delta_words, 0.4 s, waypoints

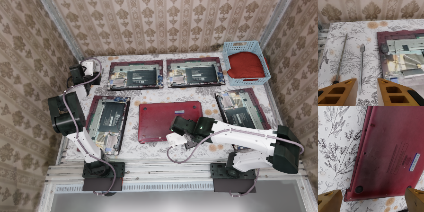R 80 854 323, -13 92 36, -31 -39 87, 64. L -404 852 690, 6 55 83, 100 -1 -6, 21. Camera 976, -5 87 49, 100 5 0

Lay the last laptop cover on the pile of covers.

R right 10 up 14 near 6 tipnear 1 tipright 1 open 1 L tipaway 0 close 1
